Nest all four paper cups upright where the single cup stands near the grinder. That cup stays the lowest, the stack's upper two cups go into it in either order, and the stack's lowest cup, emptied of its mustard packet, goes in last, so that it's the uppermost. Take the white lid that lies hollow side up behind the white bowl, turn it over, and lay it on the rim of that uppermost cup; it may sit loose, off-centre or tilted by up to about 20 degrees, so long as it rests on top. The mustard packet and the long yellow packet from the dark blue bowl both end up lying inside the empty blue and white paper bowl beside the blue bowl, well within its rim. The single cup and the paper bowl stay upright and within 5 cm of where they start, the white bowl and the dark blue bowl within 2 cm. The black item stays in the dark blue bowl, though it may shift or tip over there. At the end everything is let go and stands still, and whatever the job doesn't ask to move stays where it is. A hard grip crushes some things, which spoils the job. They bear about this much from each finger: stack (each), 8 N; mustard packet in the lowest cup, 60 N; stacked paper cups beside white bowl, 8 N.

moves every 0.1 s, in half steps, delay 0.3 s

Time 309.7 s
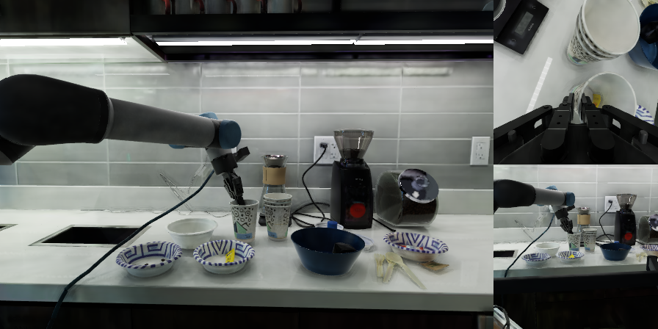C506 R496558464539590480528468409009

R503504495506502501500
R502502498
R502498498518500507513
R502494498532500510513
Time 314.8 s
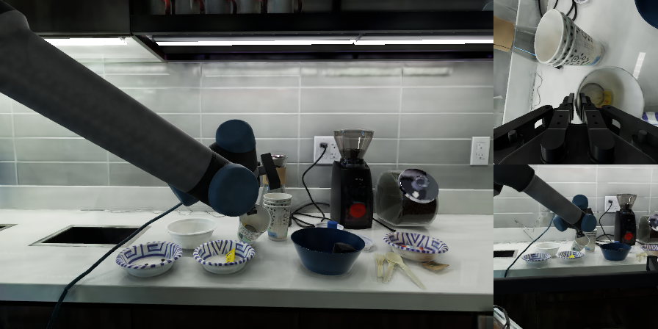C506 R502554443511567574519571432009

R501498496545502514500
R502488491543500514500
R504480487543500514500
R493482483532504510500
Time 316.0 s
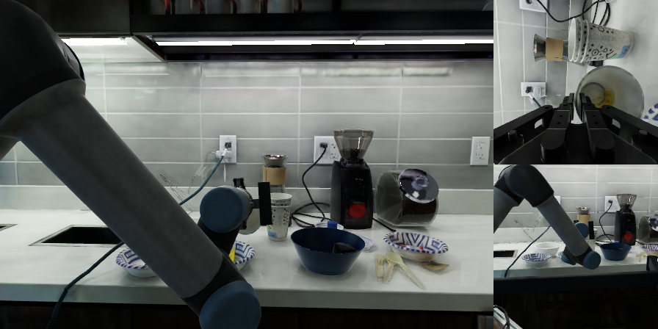C506 R497548437512519597505598480009

R470500489511508504500
R470500489511508502500
R470498489513508504500
R468500490511510504500
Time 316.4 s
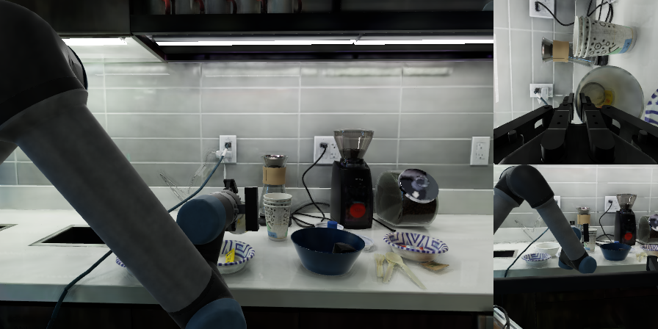C506 R492547435518512598503599487009

R470500489511510504500
R472500489509508502500
R479498494508506500500
R488504490514502501500
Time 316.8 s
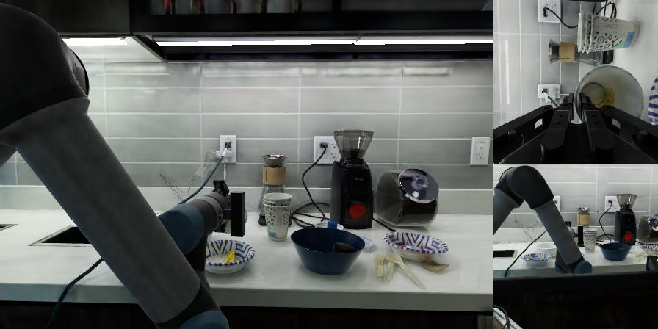C506 R487546433523505597501600494009

R495506487521500502500
R498510480525500503500
R499508482521500502500
R501508484519500503500
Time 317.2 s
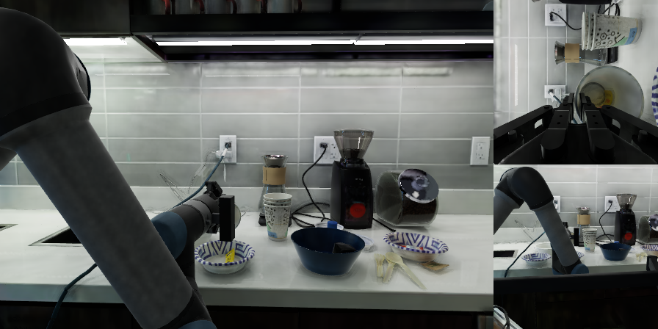C506 R484545431526498597501600502009

R503508485516500501500
R503508485516500501500
R503508485514500501500
R504506487514500501500
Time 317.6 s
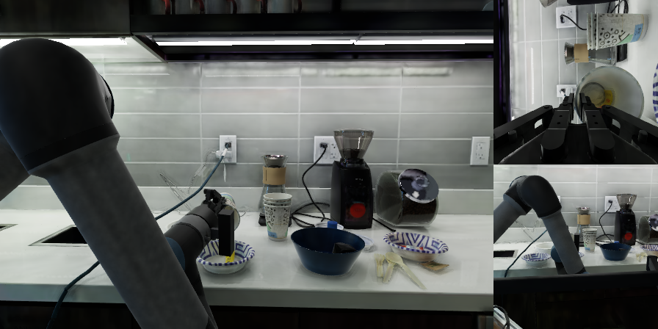C506 R484546429526485596499599515009

R504506487513502502500
R504504491508502500500
R503496481521500502500
R503486473533500502500
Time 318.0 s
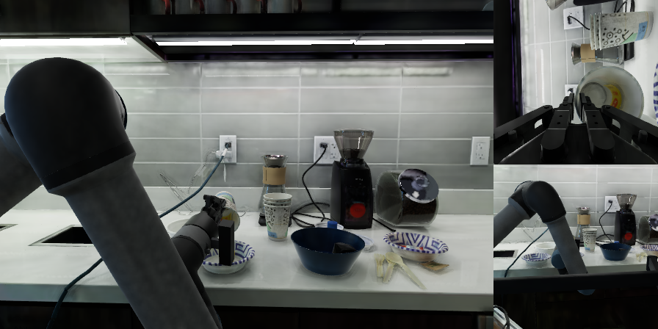C506 R484547427526477594499597524009

R503488475529500503500
R504496489513502502500
R502504498
R502504500
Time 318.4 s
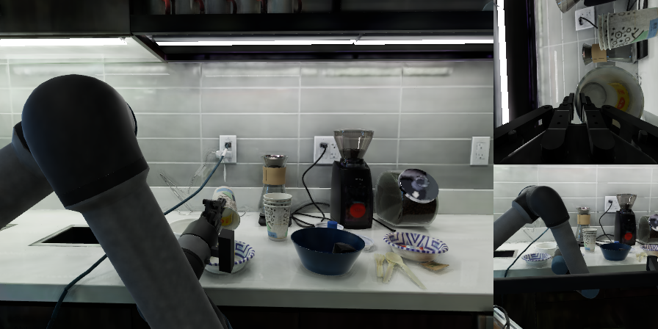C506 R484545424526464589498592538009

hold
hold
hold
hold
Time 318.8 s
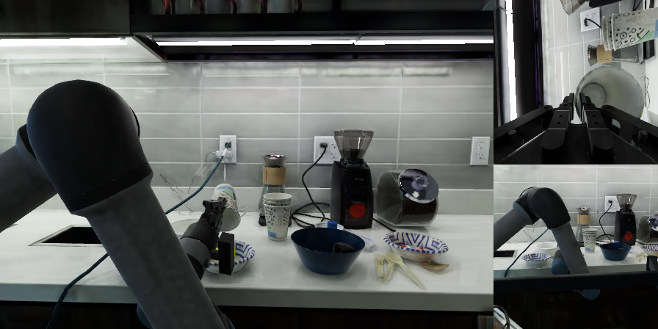C506 R484545423527461588498591541009

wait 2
R508498509491496498500
R513496518483492497500
R519494525477490494500
R513492518483494495500
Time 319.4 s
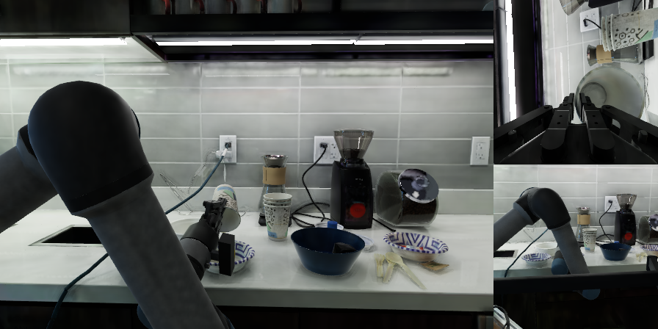C506 R485545423527462588498591540009

R515490517483494495500
R518488519483494495500
R521488525479490494500
R515488517485494495500
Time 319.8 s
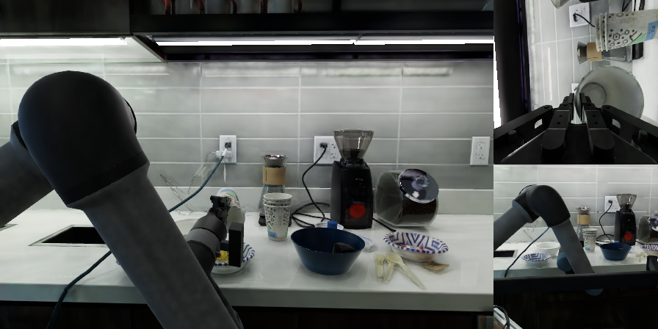C506 R487545427521472594498596529009

R515488517483492495500
R518486519481494495500
R521486525477490494500
R515486517485494495500
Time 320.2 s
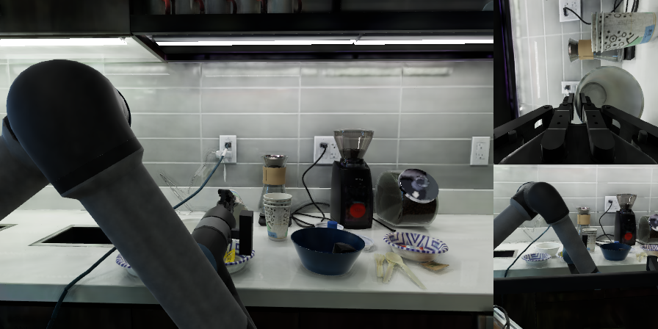C506 R490545431516483597499598518009

R513494518485492495500
R514500520483492495500
R515502526479490494500
R510500522482492493500
